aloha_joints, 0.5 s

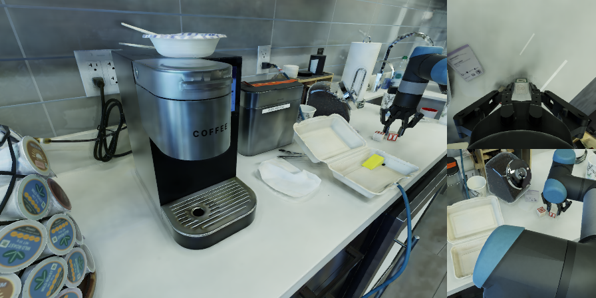R joints -221 -52 74 -112 -90 13, 637 -371 34, 0 0 -100, -81 -59 0, 37. Camera 361 625 377, 72 -50 -48, -56 -83 2
[-3.851, -0.910, 1.293, -1.957, -1.570, 0.229, 0.44]

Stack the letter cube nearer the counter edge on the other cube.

[-3.852, -0.906, 1.295, -1.958, -1.569, 0.225, 0.00]
